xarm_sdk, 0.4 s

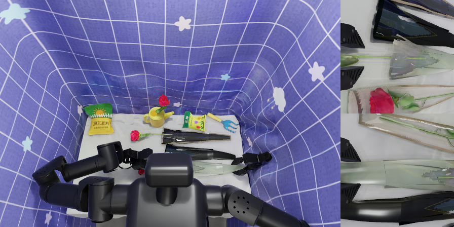R 224 -391 24, -2 48 -88, 100 4 0, 41. L 227 62 43, 2 -58 -81, -100 -2 -1, 35. Camera -101 -5 1235, 50 -1 -87, 0 -100 1
right.set_servo_cartesian([223.9, -390.7, 24.1, -179.7, -28.8, 91.9])
right.set_gripper_position(321)
left.set_servo_cartesian([226.8, 62.2, 42.8, -179.5, -35.4, -89.3])
left.set_gripper_position(278)

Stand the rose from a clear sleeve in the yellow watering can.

right.set_servo_cartesian([223.8, -390.8, 24.1, -179.8, -28.8, 92.0])
right.set_gripper_position(0)
left.set_servo_cartesian([226.5, 54.2, 30.2, -179.8, -35.4, -89.1])
left.set_gripper_position(268)
